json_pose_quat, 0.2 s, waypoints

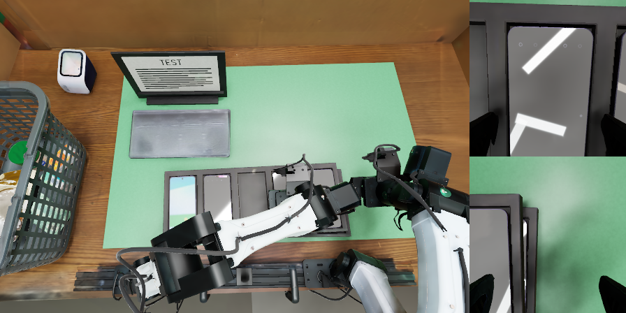R 208 -314 118, 33 0 -94, 2 -100 0, 89. L 193 -123 70, 34 1 -94, 3 -100 0, 90. Camera 66 32 791, 33 -1 -94, -3 -100 0
{"right": {"position": [0.208, -0.314, 0.118], "rotation": [0.001, -0.986, -0.010, -0.166], "gripper": 0.089}, "left": {"position": [0.193, -0.123, 0.070], "rotation": [0.004, -0.985, -0.014, -0.173], "gripper": 0.090}}

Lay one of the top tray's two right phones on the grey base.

{"right": {"position": [0.208, -0.314, 0.117], "rotation": [0.002, -0.986, -0.010, -0.167]}, "left": {"position": [0.193, -0.122, 0.066], "rotation": [0.001, -0.984, -0.010, -0.177], "gripper": 0.091}}
